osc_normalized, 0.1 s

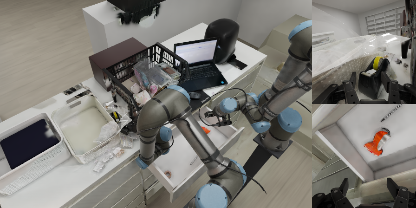R 344 -195 441, 34 -31 -89, 53 84 -9, 84. L 655 315 493, 89 41 -18, 38 -91 -18, 59. Camera -67 642 1538, 50 -42 -76, -65 -76 0

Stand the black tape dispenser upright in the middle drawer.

[0.001, -0.113, 0.098, 0.048, 0.081, 0.146, -0.92, 0.013, 0.000, 0.002, 0.000, 0.000, 0.000, -0.35]
